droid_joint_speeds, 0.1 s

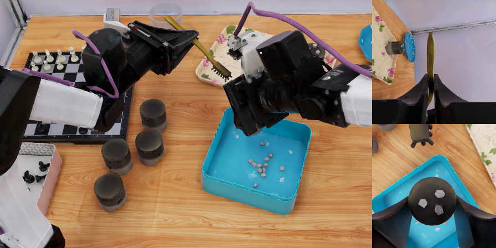R joints 43 82 55 -15 3 2, 289 -48 128, 58 46 -67, 63 -78 1, 56. L joints -21 93 40 54 12 -81, 405 69 218, 83 -56 1, -9 -12 99, 7. Camera -245 9 765, 62 8 -78, 6 -100 -5

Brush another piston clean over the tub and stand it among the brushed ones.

[0.02, 0.01, 0.01, -0.02, 0.04, -0.01, 0.54, 0.02, 0.02, 0.01, 0.02, 0.01, 0.01, 1.00]
